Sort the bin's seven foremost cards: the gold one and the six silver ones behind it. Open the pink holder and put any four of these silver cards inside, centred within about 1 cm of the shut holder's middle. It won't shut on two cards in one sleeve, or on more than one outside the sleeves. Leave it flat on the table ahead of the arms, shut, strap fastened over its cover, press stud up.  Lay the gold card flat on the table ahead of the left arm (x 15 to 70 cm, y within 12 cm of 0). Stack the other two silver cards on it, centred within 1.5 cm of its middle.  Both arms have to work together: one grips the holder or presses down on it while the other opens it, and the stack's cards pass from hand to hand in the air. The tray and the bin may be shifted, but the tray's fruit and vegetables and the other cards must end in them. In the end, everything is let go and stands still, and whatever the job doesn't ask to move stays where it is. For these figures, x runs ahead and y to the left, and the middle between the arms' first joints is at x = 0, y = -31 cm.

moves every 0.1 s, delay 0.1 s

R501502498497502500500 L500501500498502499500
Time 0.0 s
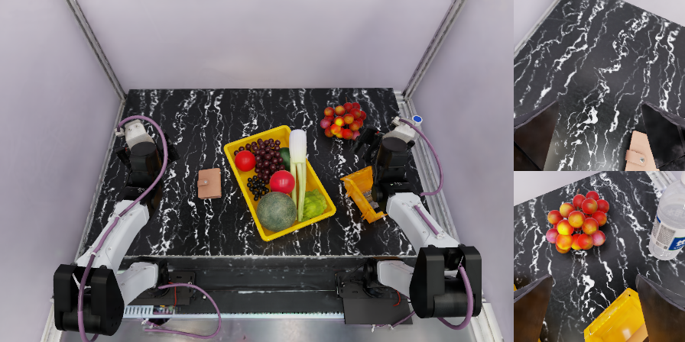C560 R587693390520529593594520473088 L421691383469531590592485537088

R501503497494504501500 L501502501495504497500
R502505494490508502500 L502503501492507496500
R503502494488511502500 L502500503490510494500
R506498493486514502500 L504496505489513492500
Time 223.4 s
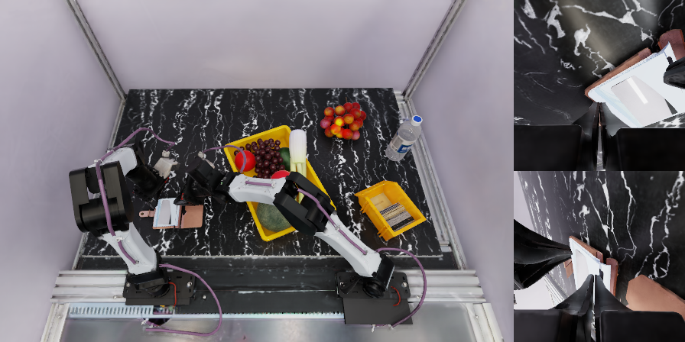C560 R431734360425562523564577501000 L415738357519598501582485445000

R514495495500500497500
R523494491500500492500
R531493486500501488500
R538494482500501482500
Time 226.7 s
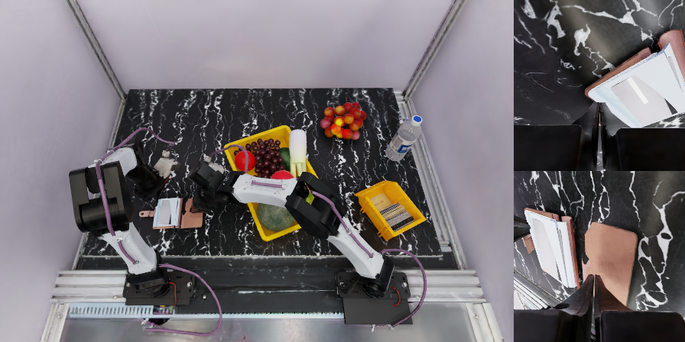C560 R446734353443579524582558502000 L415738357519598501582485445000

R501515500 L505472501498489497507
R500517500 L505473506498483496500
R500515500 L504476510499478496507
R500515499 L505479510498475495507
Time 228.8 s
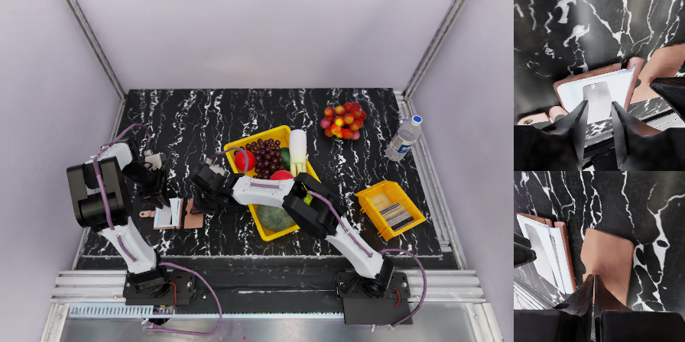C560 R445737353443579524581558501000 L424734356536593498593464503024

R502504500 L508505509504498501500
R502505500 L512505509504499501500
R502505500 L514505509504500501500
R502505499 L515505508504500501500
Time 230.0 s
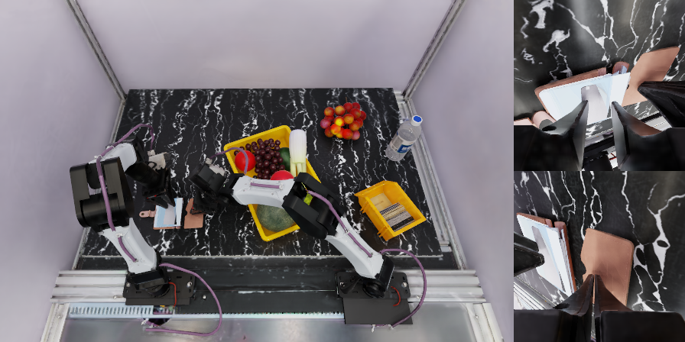C560 R445737353443579524581558501000 L428734357538593498593463505024

L490496502502501503500
L489491502503501504500
L486488503504500504500
L483485504505500505500
L476486506505500505500
L469487507505500505500
L467488509505500505500
L468489510505501505500
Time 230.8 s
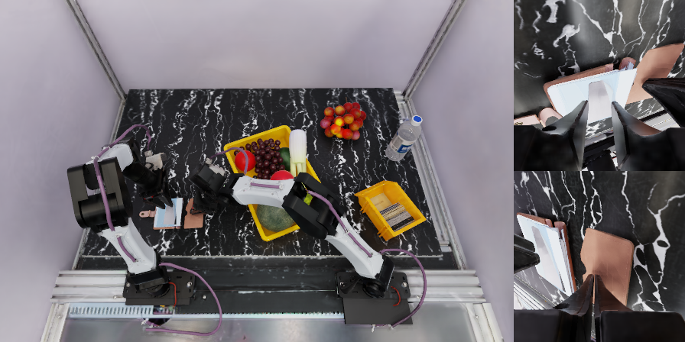C560 R445737353443579524581558501000 L425733356538592499592462506024

L476490510504502505500
L482489507503502505500
L485488507503501506500
L485487507503501506500
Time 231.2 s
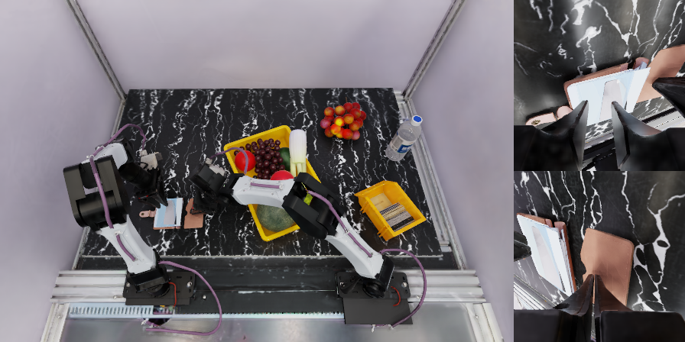C560 R445737353443579524581558501000 L422734357538592500592462505024

L485488508503500506500
L485487508503500505500
L487489507503500505500
L491492503502500503500
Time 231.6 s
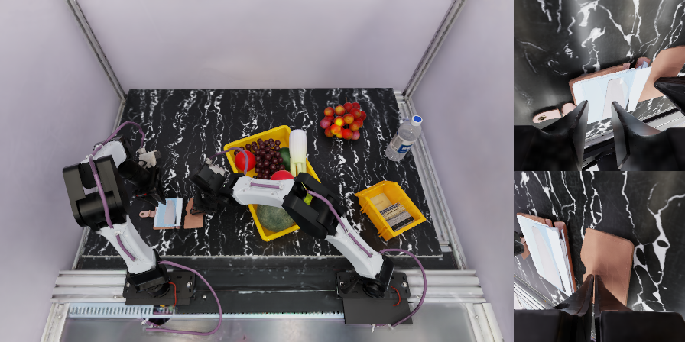C560 R445737353443579524581558501000 L420732359536593501593464504024

L496495499
L499496499
L500496501
L500496502
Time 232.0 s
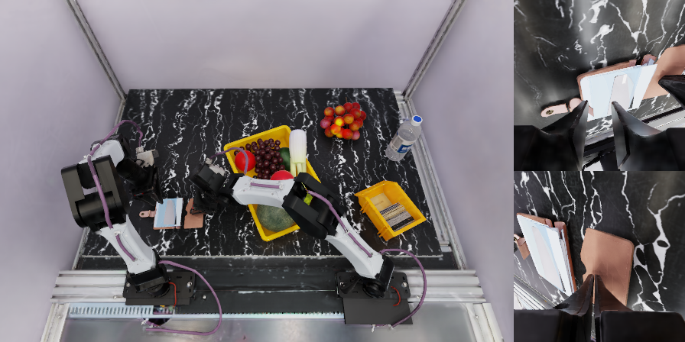C560 R445737353443579524581558501000 L418732358534594500594466504024

L500497502
hold
hold
hold
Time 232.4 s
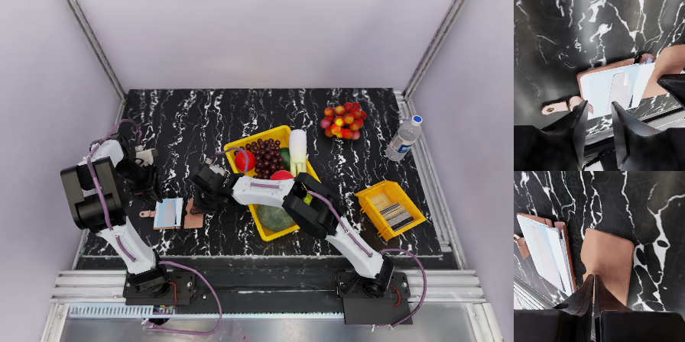C560 R445737353443579524581558501000 L418730359534594502594466503024

hold
L506502499500498499500
L512504498500496498500
L512508498500496498500
L511512497500497498500
L510515499
L509517500
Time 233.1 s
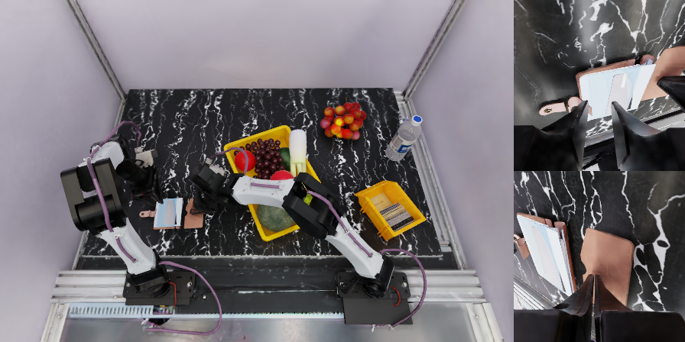C560 R445737353443579524581558501000 L418731358533594503594467506024

L509514500
L509512500
L509510499
L510510498498499497500
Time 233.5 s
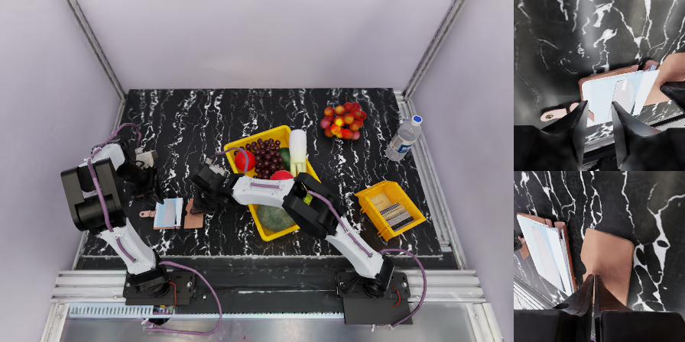C560 R445737353443579524581558501000 L418733359533594505594467505024

L513509497498499497500
L517509497498499497500
L518508497498500497500
L518506500
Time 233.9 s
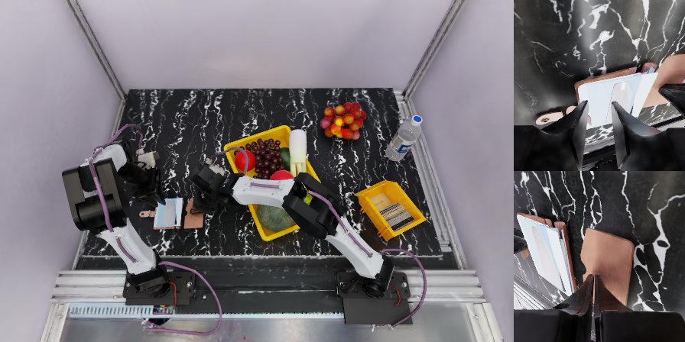C560 R445737353443579524581558501000 L420734358533594504594467506024

L516504500
L517504500
L518504499
L520504499
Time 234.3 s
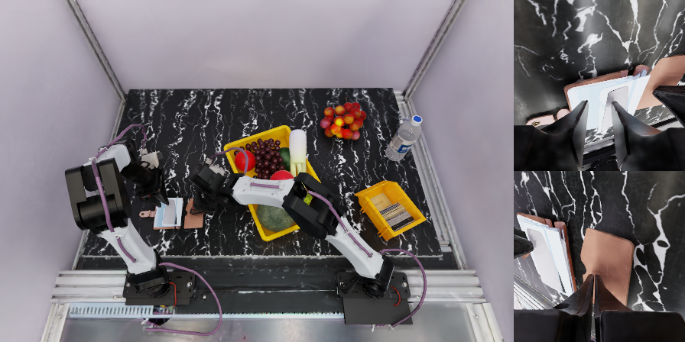C560 R445737353443579524581558501000 L423734358533594503594467506025

L516504499
L512505499
L509505499
L508505499
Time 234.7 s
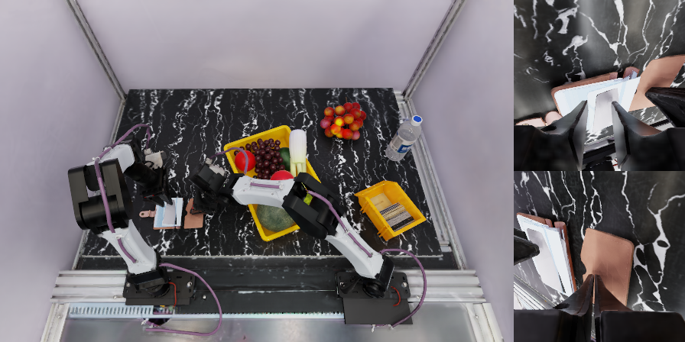C560 R445737353443579524581558501000 L425734359533594503594466506025

L509500499500499496500
L510495498500500494500
L510491499500500491500
L509487499500500490500
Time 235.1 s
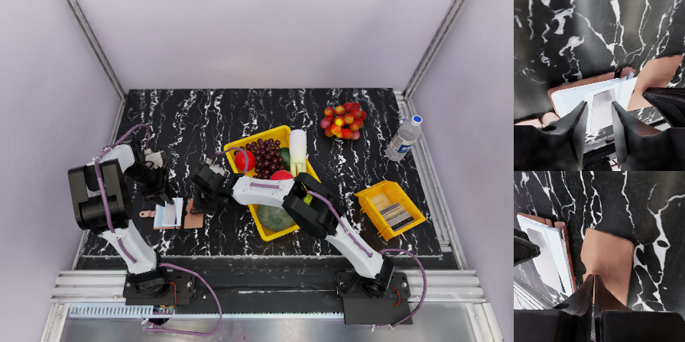C560 R445737353443579524581558501000 L426734359535593504593464507025

L508485499500500489500
L507484500501501488500
L505484502502501489500
L504486502502501489500
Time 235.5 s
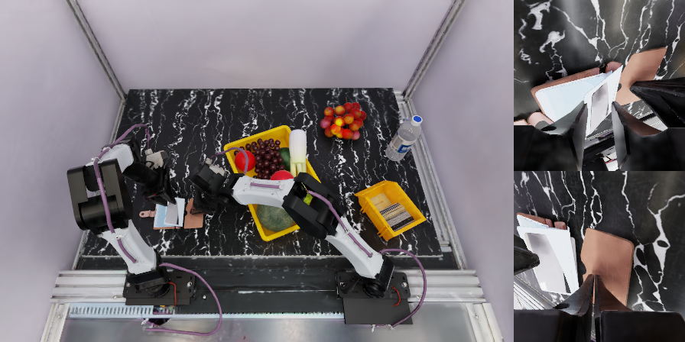C560 R445737353443579524581558501000 L429732358543590503590457507025

L503489502501501492500
L502491502501501494500
L501494502500501496500
L500495502
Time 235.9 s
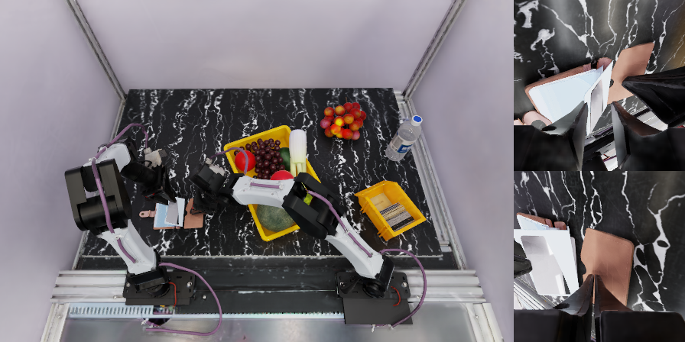C560 R445737353443579524581558501000 L430729358549587504587451506025

L499495502
L499496502
L499498501
hold
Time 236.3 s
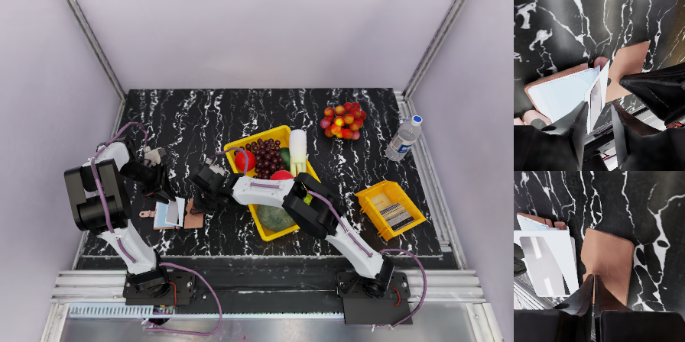C560 R445737353443579524581558501000 L430728359550587505587450505025

L501502498
hold
hold
hold
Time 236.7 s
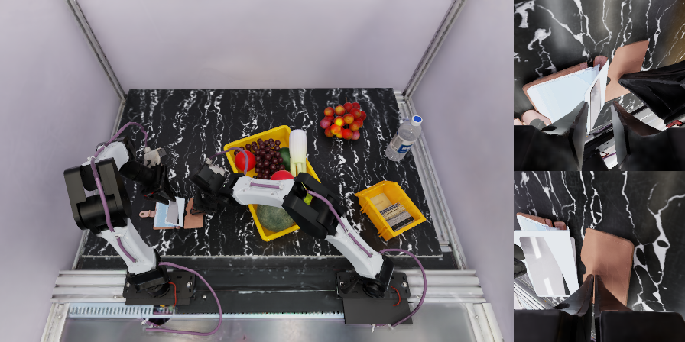C560 R445737353443579524581558501000 L430728358551586504586449506025

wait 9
R500493500 L501499501501500497500
R501486500 L502498501501500494500
R501478499 L505497501501500488500
R502471499 L506496500501500484500
R503462499500500499500 L510495499501501481500
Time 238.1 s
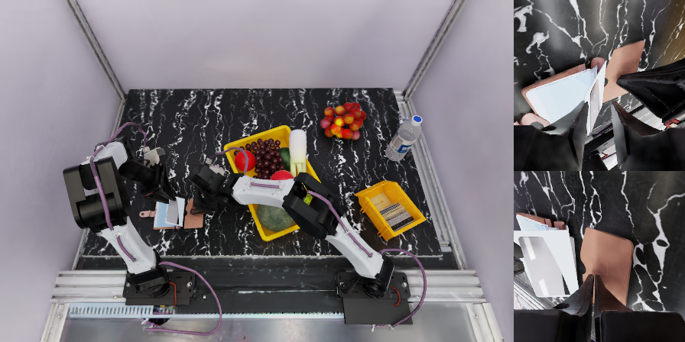C560 R446737353444579523582558501000 L430728359555583505583444506025

R504454500 L514494498502501479500
R513434502 L518493499502501479500
R521415504503500504500 L520492499502501479500
R531398507504500506500 L522491500501501488505
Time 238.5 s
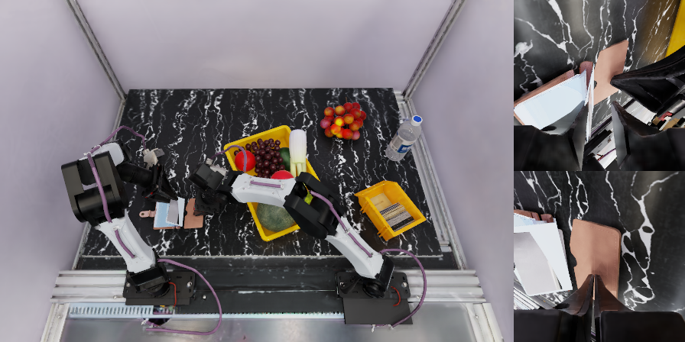C560 R449736351450584520586551499000 L433728359569572505572431506025

R538388512505501508500 L523490500501501497505
R550400517505503504500 L525490500501500504508
R561424518504504497500 L527490500501500508505
R570448518502506490500 L528491499500499511514
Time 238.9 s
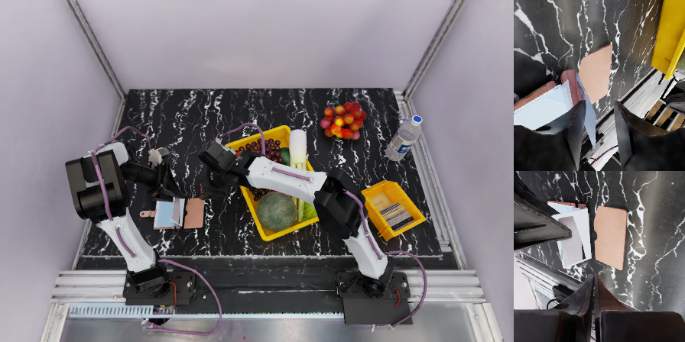C560 R459711356448581525584554500000 L438727360572569505569427505032

R575460518501507486500 L526495499499498514511
R578459520502509485500 L525501499498498515518
R579451523504510487500 L524504498498497516511
R578442525506511488500 L519505499499496515514
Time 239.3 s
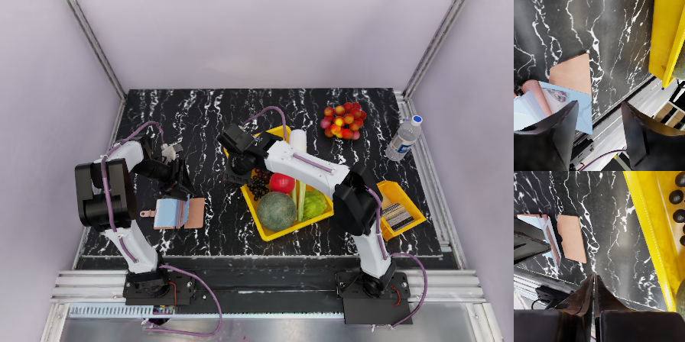C560 R479708362464590525592539492000 L448724361566575503575434503049

R578439525506511489500 L514505500500496514507
R579443522506512488500 L506504500501496510505
R580449517504512487500 L501503500501496508500
R582457509502512486500 L498503499501497506500
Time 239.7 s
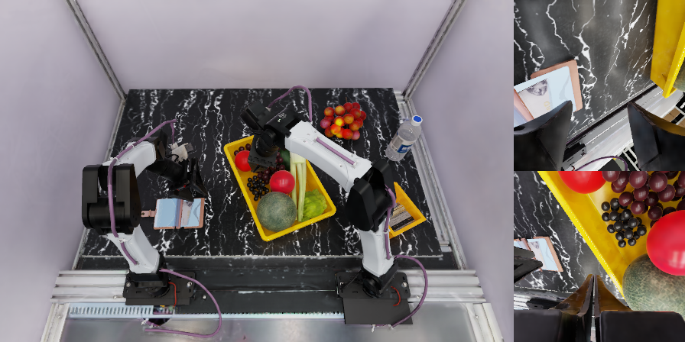C560 R499700372479594528595526482000 L453725361559581502581441505059

R582459504502512486500 L498502498501498505500
R583464496501512486500 L491502496502499506495
R582465491502512486500 L485503495502500508495
R582470484501512486500 L475504494502500510487
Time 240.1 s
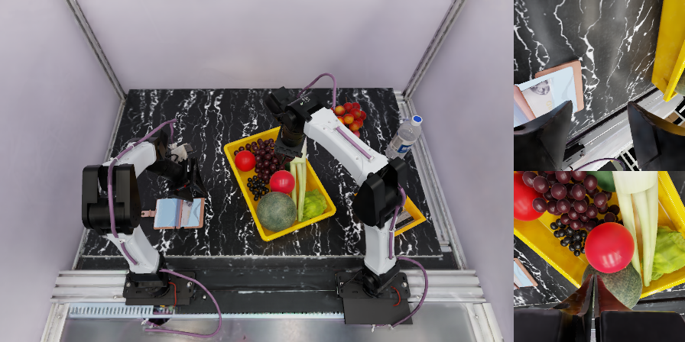C560 R521696376497597526595511470000 L452725361556583503582444507057

R584479477500513485500 L468506493502501512490
R585488471497514484500 L457507492501501515481
R584492468497515484500 L452508489500501517487
R583493468496516485500 L452507487500504517481
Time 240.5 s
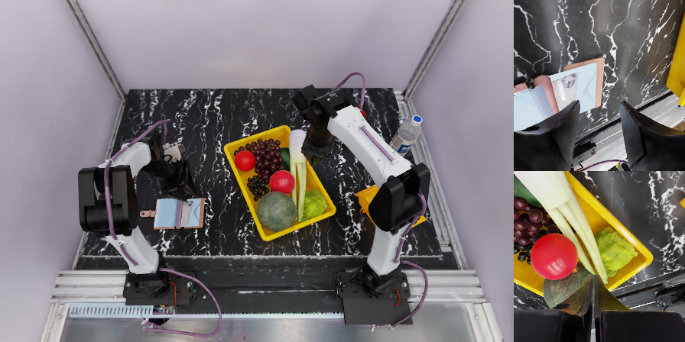C560 R543695372514597521591496458000 L445727361549587505587451507039

R582494467496518486500 L453506488500506517489
R582494467496520486500 L460505490503513515487
R581495465495522486500 L466504492505519513494
R568494468495520488500 L470504495507523511491
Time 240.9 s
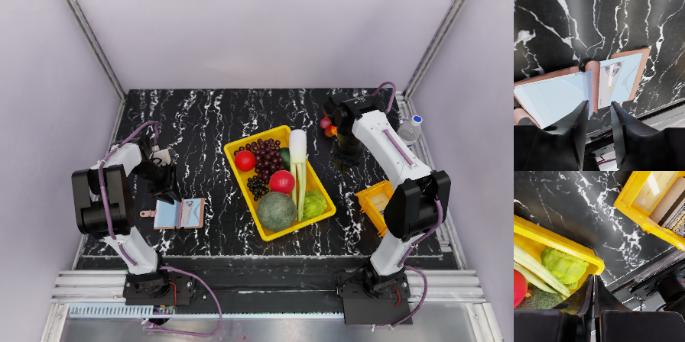C560 R566698365528596508580481443000 L433729358537593503593463503022

R555492472496517489500 L472503496507525510494
R545491475497515491500 L472503497507524509492
R541491475497514492500 L473503497507523509495
R547494473496517491514 L475503497506522509495
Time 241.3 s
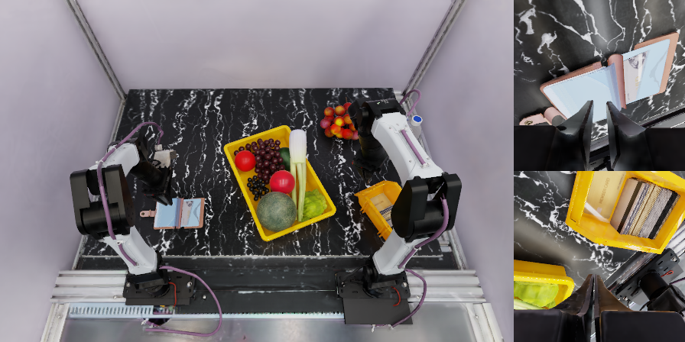C560 R582700360536593496568471433000 L427731357531595502593469481013

R552498470494520491508 L476503497505521509500
R545502472494518491536 L478503497505519508500
R536505475494515492527 L479503497504517508500
R525508480495511493540 L481503497504515507500
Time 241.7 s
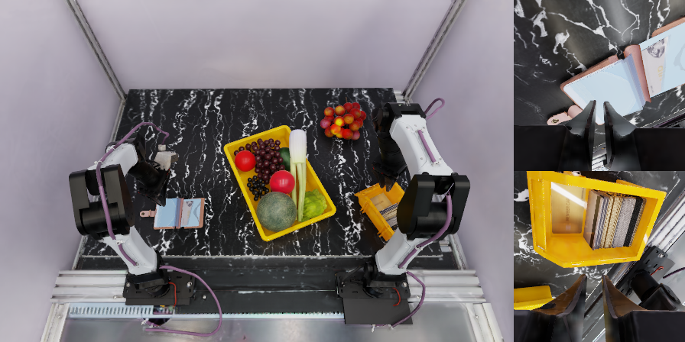C560 R595703355538591484555463425025 L422732357527596501590476463008

R521510484495509493525 L482503496504514507500
R519509488497508494533 L484503496503512506492
R518506490498508494520 L485502496503511506492
R513501492500506494511 L488501497503508505500
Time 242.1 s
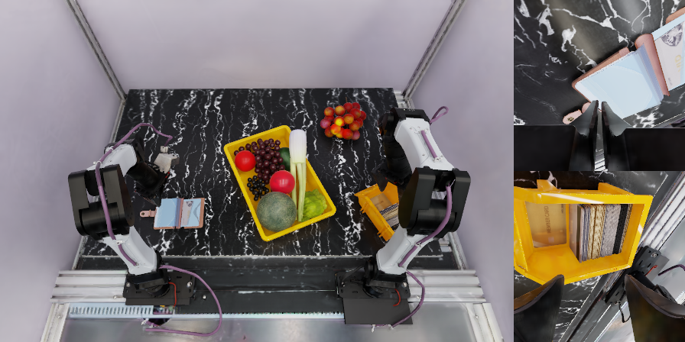C560 R600707351539588475549457424069 L419733357523597501585480452002

R510497493501505495500 L491500497502505504500
R507494493502503495500 L493500497501503503500
R507493493501503495500 L493499497501501503500
R507493492501503495500 L493499497501501503500
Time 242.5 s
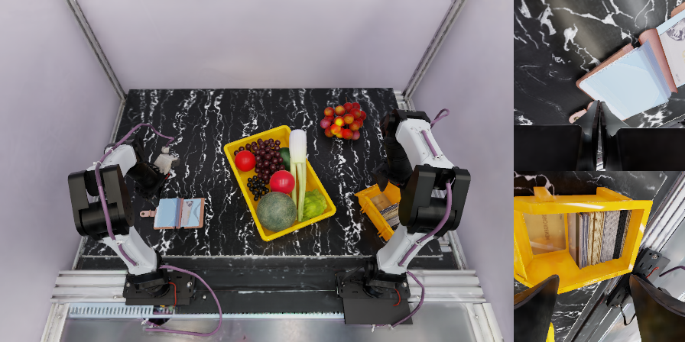C560 R601709352539588474547456424074 L418733357522597501583482448000

R507493492501503495500 L494499497
R505493493501503496500 L497499498
R504493494502502497500 L499500499
R502492496
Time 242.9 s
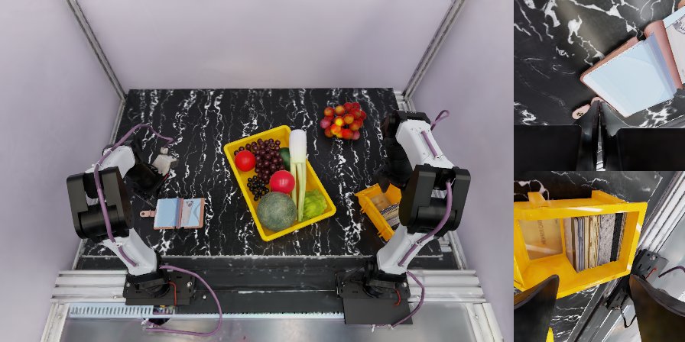C560 R602709351542587473545454423074 L416733357520598502583484447000

R500493496
R500496497
R499499498
hold
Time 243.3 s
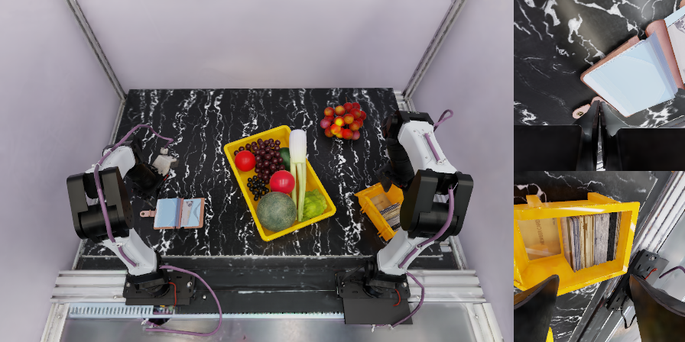C560 R603707350543587475543456421074 L416733357520598502583484447000

hold
hold
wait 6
R499509502500501501495
R498517504500501501495
